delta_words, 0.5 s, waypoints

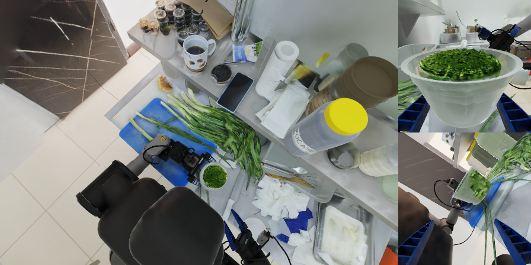R 120 876 -82, -51 -8 86, 44 83 34, 102. L 61 899 82, 81 7 -58, -58 0 -82, 90. Camera 1014, 0 95 31, 100 0 0

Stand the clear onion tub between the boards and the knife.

R left 26 up 8 away 68 tipaway 11 ccw 14 tipright 37 open 1 L right 0 tipaway 0 close 41
